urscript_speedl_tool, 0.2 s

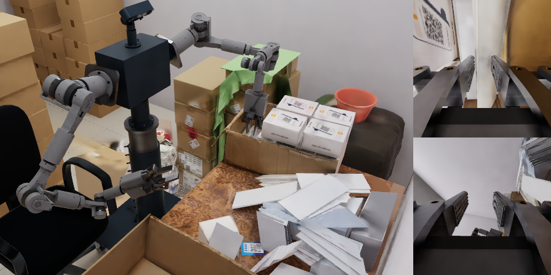R -127 902 1088, 90 -43 -7, 44 90 7, 39. L 206 979 1484, -6 100 3, -88 -6 47, 25. Camera 1091, 0 56 83, 100 0 0

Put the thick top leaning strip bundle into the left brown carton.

speedl(in_tool([0.000, 0.000, 0.000, 0.00, 0.00, 0.00]), a=5) # right
rq_move(127) # right
speedl(in_tool([-0.002, -0.011, -0.073, 0.24, 0.01, -0.03]), a=5) # left
rq_move(167) # left
